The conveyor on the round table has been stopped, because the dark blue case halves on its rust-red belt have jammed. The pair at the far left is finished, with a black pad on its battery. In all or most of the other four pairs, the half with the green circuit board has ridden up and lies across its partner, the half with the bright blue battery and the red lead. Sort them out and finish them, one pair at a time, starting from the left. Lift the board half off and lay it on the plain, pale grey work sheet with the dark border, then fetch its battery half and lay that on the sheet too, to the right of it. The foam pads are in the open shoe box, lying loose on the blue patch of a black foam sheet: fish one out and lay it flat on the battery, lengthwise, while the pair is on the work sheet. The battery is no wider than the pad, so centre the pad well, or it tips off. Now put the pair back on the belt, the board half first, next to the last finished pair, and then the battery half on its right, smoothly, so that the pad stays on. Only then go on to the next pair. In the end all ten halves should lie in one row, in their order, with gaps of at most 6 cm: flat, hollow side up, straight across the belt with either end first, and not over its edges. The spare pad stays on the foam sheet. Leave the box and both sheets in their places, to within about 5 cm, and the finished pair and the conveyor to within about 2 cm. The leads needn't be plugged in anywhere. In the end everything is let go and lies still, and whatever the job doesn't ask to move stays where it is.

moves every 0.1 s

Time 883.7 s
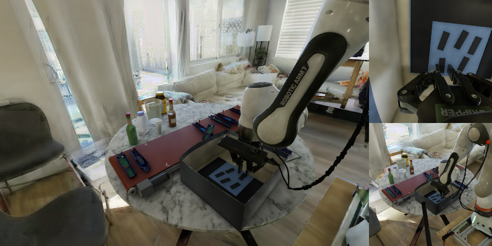C528 R555625368501600500429500571026e600467320

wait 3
R500503501
R500505501
R500511501
R500516501
R499517501
R498516502
R496513503
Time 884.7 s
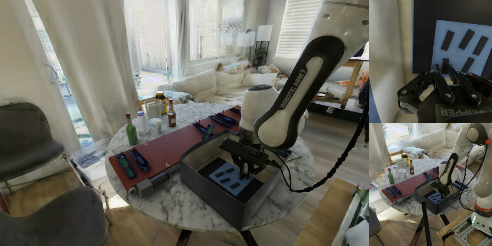C528 R556627367502600499429502570026e599468321

R495511504
R494509505
R494508505
R495507504
R496506503
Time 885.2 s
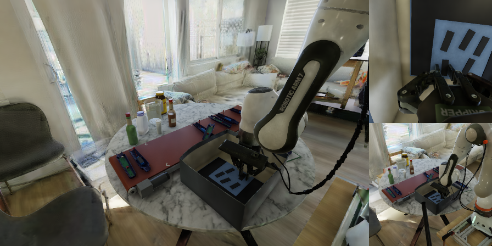C528 R556629367501600500429501571026e598469323

R497503503
R498503502
R498503502
R499503501
R499503501
R499503501
R499503501
R499504501499500500474
R499504501499500500474
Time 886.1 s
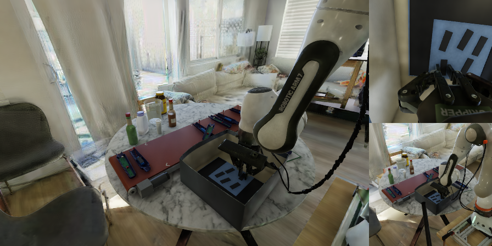C528 R555629368501600500429500571018e598469323

R499504501499500500477
R500502500499500500486
R500502500499500500487
R500501500499500500487
R500497500
R500493500
R501475500
R501458500
R508437503499495500490
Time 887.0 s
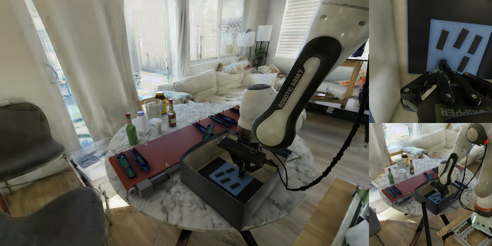C528 R555625369501600501429500571013e600468320

R513421505499491500490
R528413514499481501490
R541411522499473501490
R554419530498464501490
R560429534498459501490
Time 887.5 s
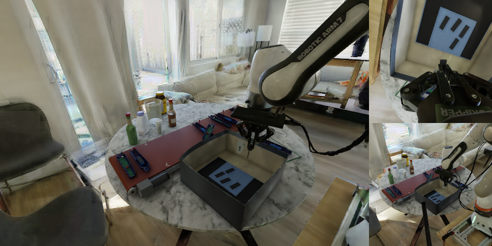C528 R564598380501600502413500549013e618462303

R563457537498455501490
R562482538498454500490
R561515538498453499490
R559538539497452498490
R557555543498452498490
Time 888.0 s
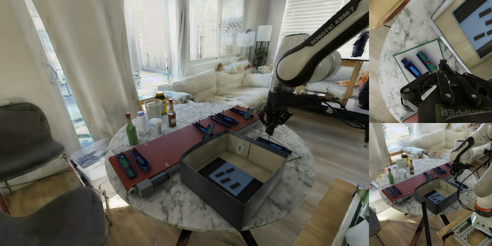C528 R588596395499600502400499495013e623463304

R555563546499453498490
R538549536498466499490
R534546535498468499490
R532544537499467500490
R528539533499470501490
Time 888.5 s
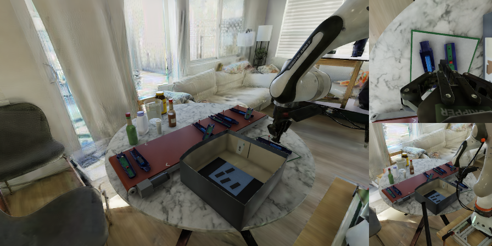C528 R604615408502600501412502453013e612467325

R525535528499476501490
R513524519499484502490
R502515511500490502490
R495508506500494503490
R493504503501496504490
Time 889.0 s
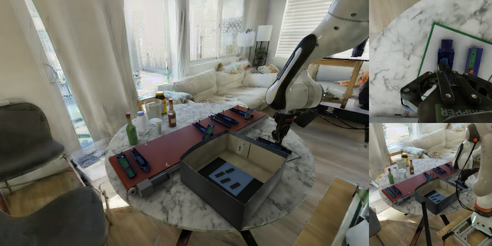C528 R611624413504600500420503439013e606472336

R493501502501498504490
R495499501500498504490
R495498501500498504490
R495497501500498504490
R495497500500498504490
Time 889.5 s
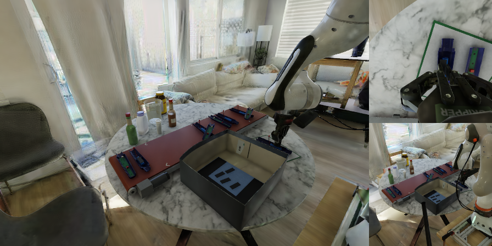C528 R610625414503600500421503439013e606473337

R495497500500498504490
R496497500500499503490
R497497500
R497497499
R498497498
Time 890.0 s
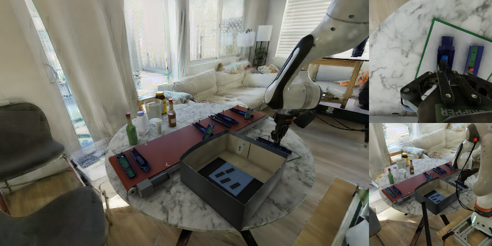C528 R610625414501600500421501438013e606473338

R498497498
R499497498
R499497498
R500498497
R500499496
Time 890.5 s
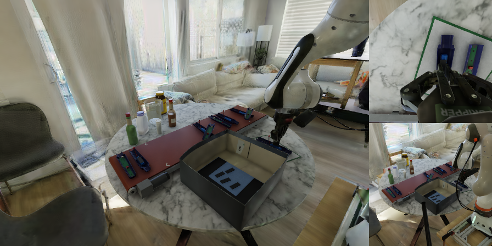C528 R609624415500600501421501438013e607473337

R500500496
R501500496
R501500497
R501500498
hold
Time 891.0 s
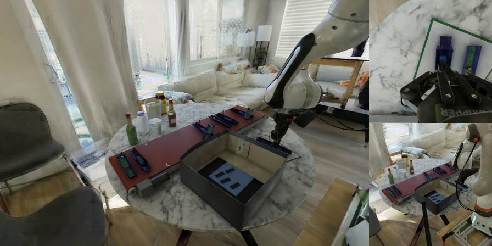C528 R609624414500600500421500438013e607472337

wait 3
R501501501
R501502500
R501503500500500500514
R501503501500500500509
R499498501500500500509
R498494501
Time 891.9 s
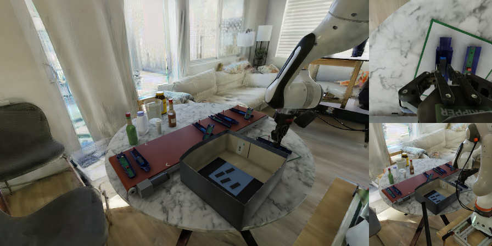C528 R609624413500600500421500438021e607472336

R492477499
R487460498
R479452496501500499531
R472449493501501499531
R468465490501501499528
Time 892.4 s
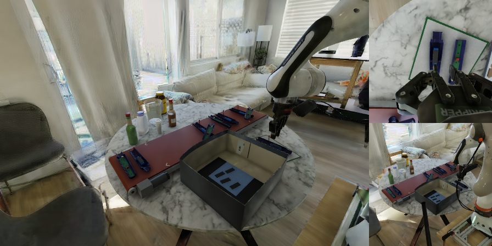C528 R603611413499600500422500437038e611468328

R467482488501501499519
R470509489500501499510
R473529490
R478542495
R482550501501502498500
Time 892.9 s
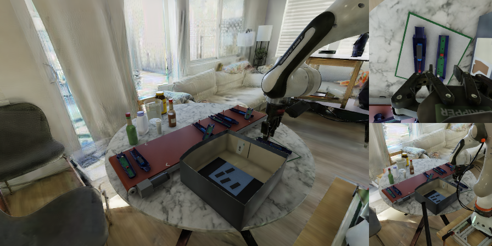C528 R593613408498600499422498437052e610467325

R488544505502502498500
R493535507502501498500
R496522509502500498500
R496513511503499499500
R496507512503499499500
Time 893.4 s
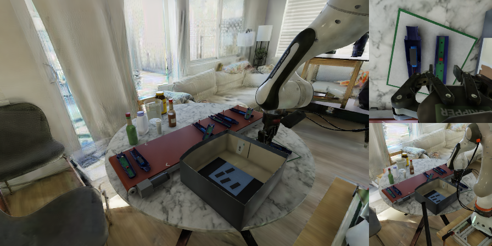C528 R592621406500600498421499439052e604470331

R495506512503499500500
R495506511
R495506511
R496506509
R498506506
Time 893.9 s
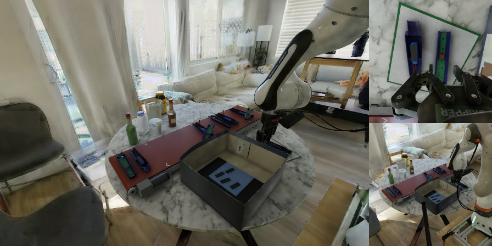C528 R591622409500600500421500438052e604471332

R499504504
R500502501
R500500500
hold
R499498499
R499498499
R499498499
R500498499
R500498499
R500498499
R500498499
R500498499
R500498499
hold
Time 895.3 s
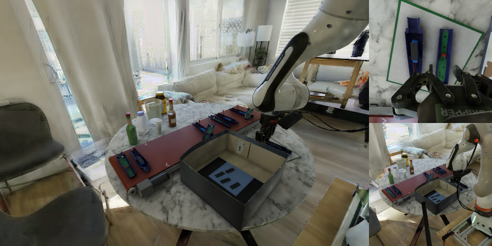C528 R591623410500600501422501438052e602472333

hold
R501500498
R501500498
R501500498
R501504498
R501507498
R501514498
R500520499
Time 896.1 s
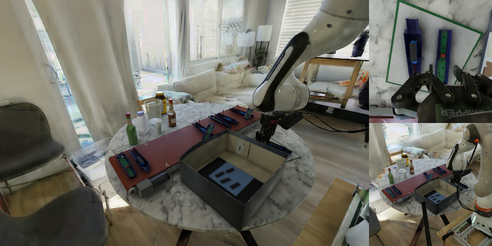C528 R591624409499600500421500439052e602472334

R500521501
R501520502
R502516503
R502511505
R502508505
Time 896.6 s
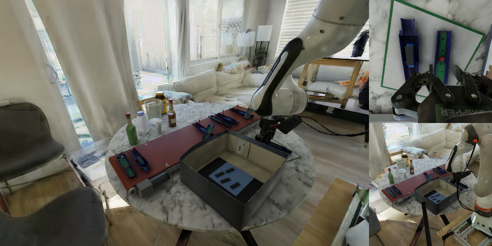C528 R590627408500600500421500438052e600473336

R501507506
R501506506501499499460
R501506505500499499460
R501504504500500499460
R500502504500500500460
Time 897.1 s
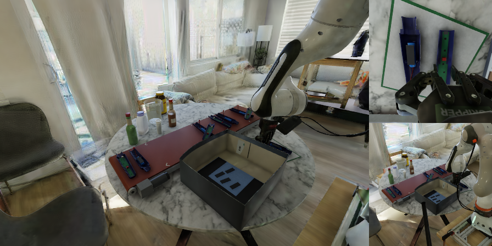C528 R590628409500600501421500438035e600474337

R500497502500500500465
R500493501500500500465
R500475501500500499465
R499458500
R492437497
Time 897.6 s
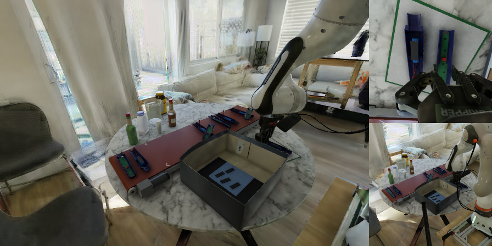C528 R590624411501600502422502437035e602472334

R484423492
R465415486
R451414482498502501490
R437426479498503500490
R430439478498503499490
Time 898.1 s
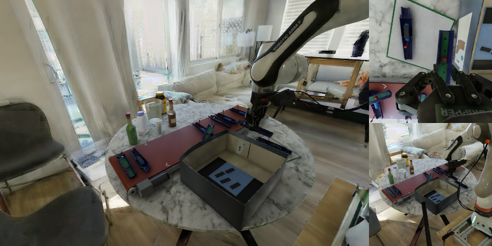C528 R573597410498600502423499436035e610465319

R427461479498503497490
R427479481498503496490
R428492484499503496490
R428499487499503496490
R426502490498504496490
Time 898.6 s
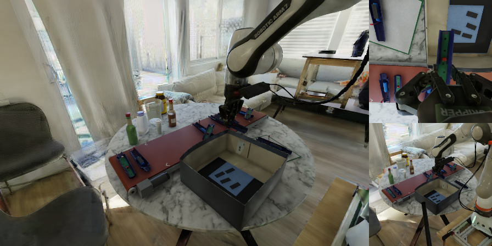C528 R543589404497600502423499436035e605466317

R424502491498504496490
R422501491498504496490
R421500491498504496490
R421500491498504496490
R421500492498504496490
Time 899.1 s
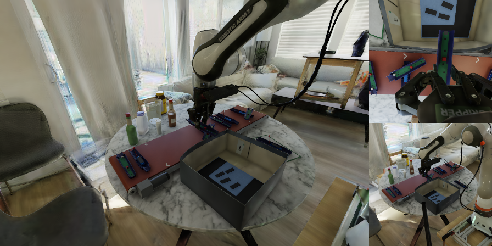C528 R513590400497600502423499436035e590471323

R420500492498505497490
R420500493498505497490
R420505493498505496490
R419511493499504496490
R423527494499504496490
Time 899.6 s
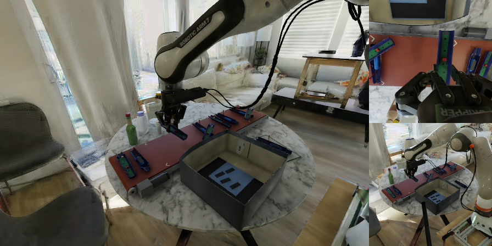C528 R483591396497600501423498436035e574482328

R427542495499504496490
R443552497500504496490
R456555500500504496490
R474545501500504496490
R484534503501504497490
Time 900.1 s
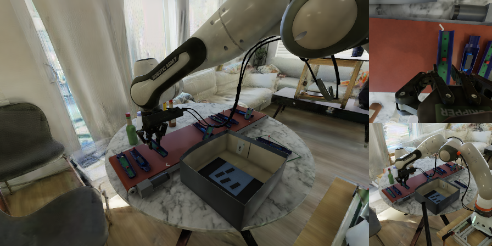C528 R465611394499600499423499437035e560500333

R491517503501504498490
R493506502502504499490
R495502501502504499490
R496503501502504499490
R497505500502503499490
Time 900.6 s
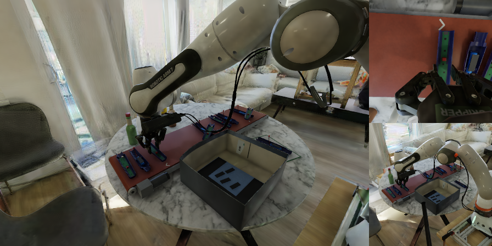C528 R464616395499600499422499437035e557504335

R498507500502503499490
R498506500501503499490
R498504500501503499490
R498501500501503499490
R498498500502503499490
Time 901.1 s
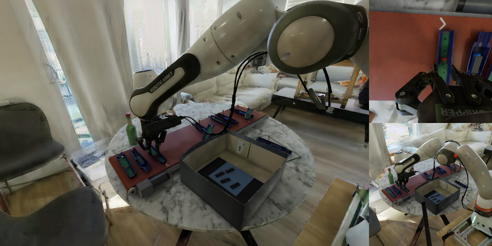C528 R464619395499600499422499437035e557506335

R498498500502503499490
R498498500502503499490
R498498500502502499490
hold
hold
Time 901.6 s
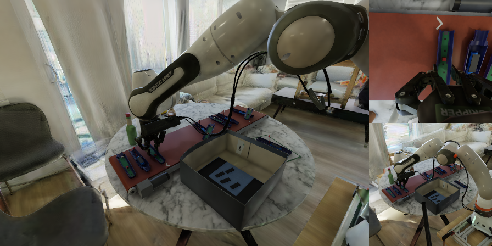C528 R463618394499600499421499439035e556506335

R502500502
R503500502
R503500502
R502500502
R502499501
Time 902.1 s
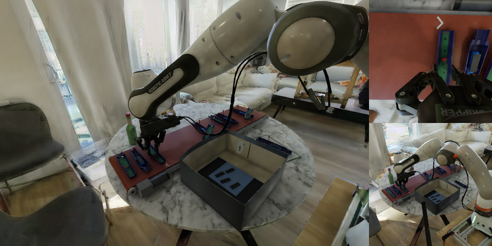C528 R463618395500600500421500439035e556506334

hold
hold
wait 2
R501500499
R501501499
R501501499499500499517
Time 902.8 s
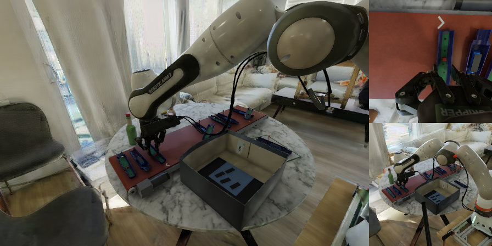C528 R463618395500600501421501439035e556506334

R501501499499500499517
R501497499499501499517
R501493499499501500510
R510476500
R520459501
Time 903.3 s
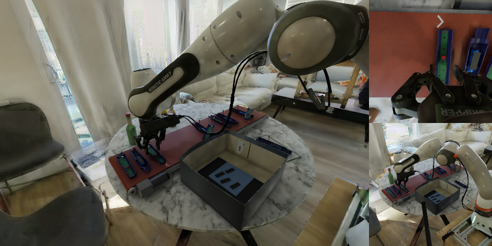C528 R463616396499600501420500439052e557504334

R543443503
R565434503
R589445502498498499500
R604459500497497499500
R612478497497496499507
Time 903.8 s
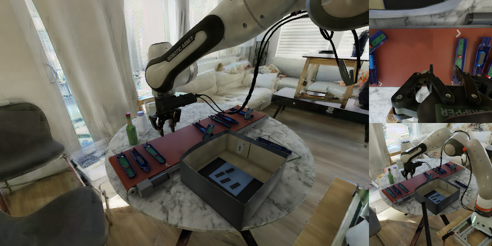C528 R484597402501600502419502442052e570488331

R612491496498496500507
R609498496499496501506
R606500495499496502500
R603498495500496503500
R602497496500496503500
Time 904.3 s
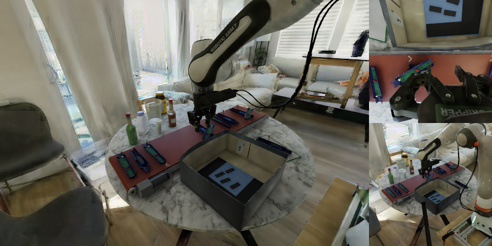C528 R522597406503600500419503442059e588474327

R600495497500496503500
R599495498500496503500
R597495498501496503500
R596496499501496504500
R594496499501496504500
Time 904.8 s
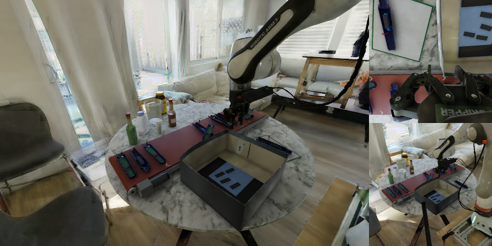C528 R559596410503600499419502442059e604467322

R593496500501496504500
R592500501502496503500
R591504501502495503500
R584520501502495503500
R578535501502496503500
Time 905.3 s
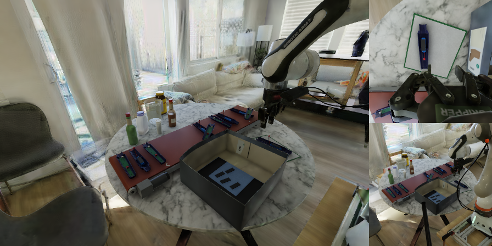C528 R595599413503600499419502441059e613465320

R559550500502496503500
R542561500501497503500
R522562500501497502500
R511558501501497500500
R503543502501497500500
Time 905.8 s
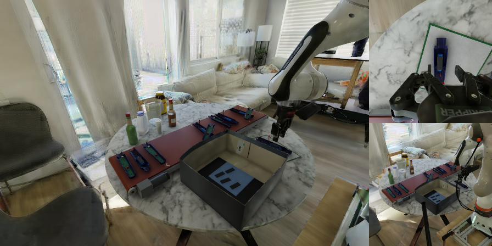C528 R609618412501600499420501440059e609469330

R500528502501497501500
R499514504502498502500
R500504505502498502500
R500500505502498502500
R500500504502498502500
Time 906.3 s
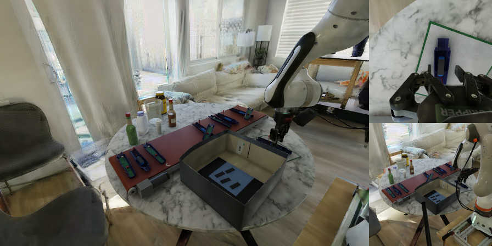C528 R609623413502600499420501440059e605472335

R500500503502498502500
R500501502502498502500
hold
hold
R500501498
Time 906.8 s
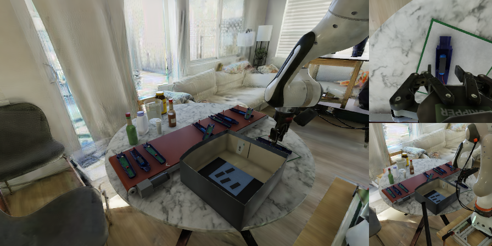C528 R609623414501600500421501439059e606472336

R500501497
R500501497
R500501498
hold
hold
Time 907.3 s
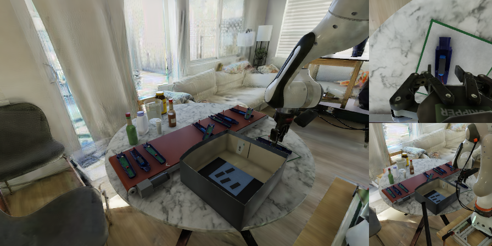C528 R609623413501600501421501438059e606472336

hold
R500503500
R500506500
R499513501
R499520502
R500519502
R501516503
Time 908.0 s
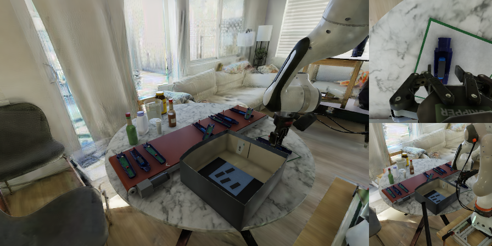C528 R609628412500600501421501439059e605474338

R501509505
R500504506
R499501507
R499500507
R499500506500499501460
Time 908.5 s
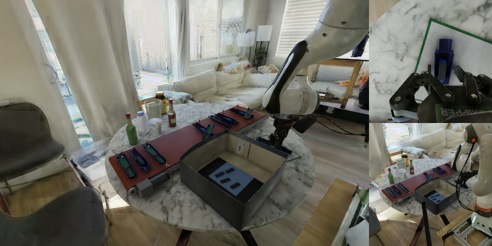C528 R609629412501600501421501438058e604475340

R499500506500499501460
R499500505499499500460
R500500503499500500460
R499498500499500500462
R499495498499500500463
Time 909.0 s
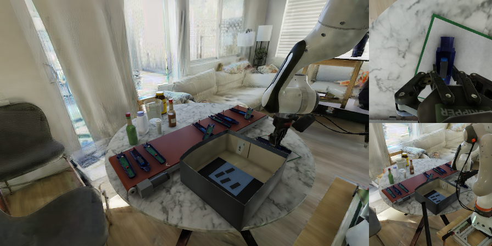C528 R609629414500600502422501438037e604475340

R495483497499500500463
R491471496
R478456494
R466445491
R451439487
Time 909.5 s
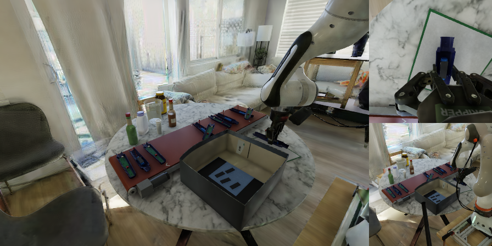C528 R603620416501600502423502436037e605472334

R441438484
R436439482499503500490
R435441482499503500490
R435444483499503499490
R435446484499503499490
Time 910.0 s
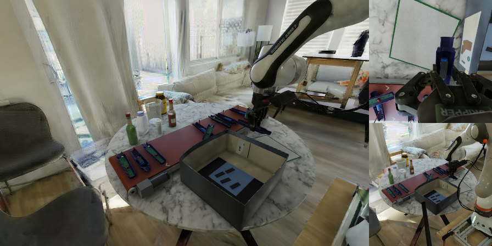C528 R576600413498600501423500436037e609466321

R436457485499503498490
R436467486499503498490
R437481487499503497490
R437490489499503497490
R437497491499503496490
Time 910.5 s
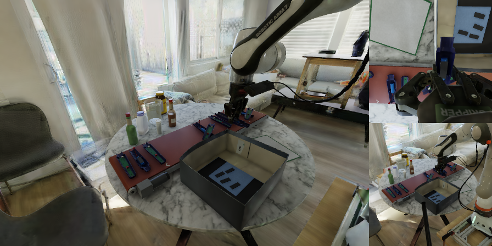C528 R550589409497600502423499436037e605466319

R435501492499503496490
R433503493499504497490
R431502494499504497490
R431502494498504497490
R431501494498504497490
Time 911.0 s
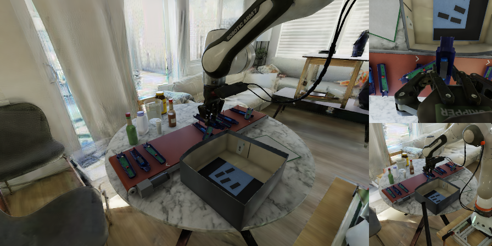C528 R524589406498600502423499436037e594470323

R430501495499504498490
R430500495499504498490
R430506495499504497490
R430511495499504497490
R433528496499504497490
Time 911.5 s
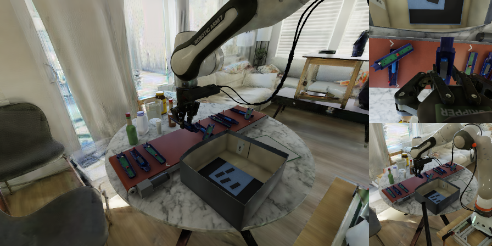C528 R497591403498600501423499436037e580478328

R437542497499504497490
R449552499500504497490
R459556501500504497490
R472546503501504498490
R480536505501504499490
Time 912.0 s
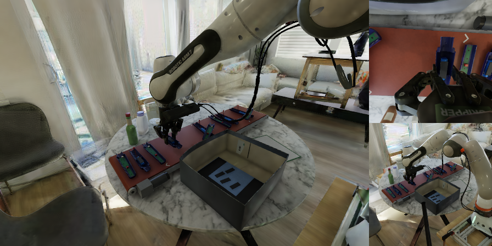C528 R482610401500600499423499437037e566492333

R487520505502504500490
R491509503502504500490
R494504502502503500490
R495505501502503500490
R496506500502503500490
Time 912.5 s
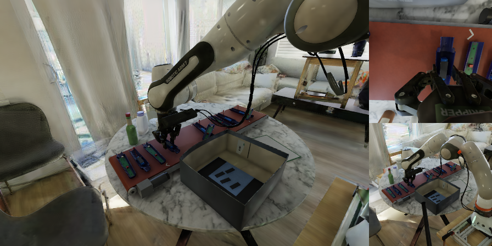C528 R480615402500600499422500437037e563497335

R496508500502503500490
R496507500502503500490
R497505500501503500490
R497502500501503500490
R496500500502503500490
